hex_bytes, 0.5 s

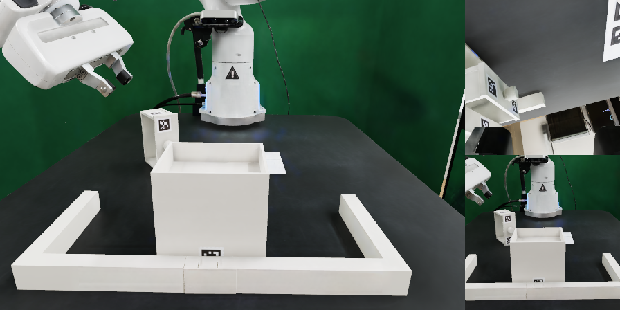R -170 64 503, 68 73 -4, 24 -17 95, 33. Camera 244, 0 33 94, 100 -1 0

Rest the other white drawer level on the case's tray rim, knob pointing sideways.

9F7984702570730456935
